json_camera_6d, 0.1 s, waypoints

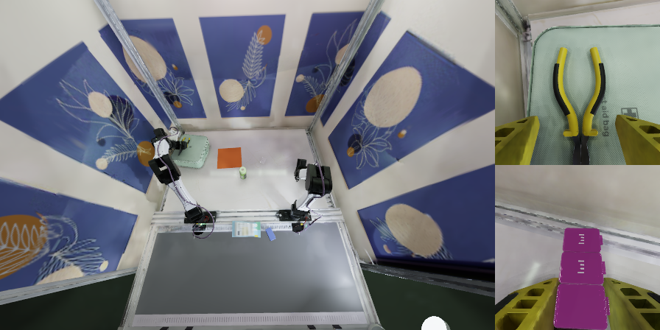R 484 73 1030, 79 8 61, 30 81 -50, 40. L -506 -157 1058, 13 -14 98, 98 13 -12, 69. Camera 942, -2 -50 -86
{"right": {"position": [0.484, 0.073, 1.030], "rotation": [0.537, -0.579, -0.613, 0.305, 0.811, -0.499], "gripper": 0.040}, "left": {"position": [-0.506, -0.157, 1.058], "rotation": [0.110, -0.981, -0.158, 0.985, 0.129, -0.115], "gripper": 0.069}}

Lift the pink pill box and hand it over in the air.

{"right": {"position": [0.465, 0.045, 0.986], "rotation": [0.508, -0.637, -0.580, 0.428, 0.771, -0.472], "gripper": 0.000}, "left": {"position": [-0.496, -0.161, 1.018], "rotation": [0.104, -0.982, -0.157, 0.986, 0.123, -0.113], "gripper": 0.070}}
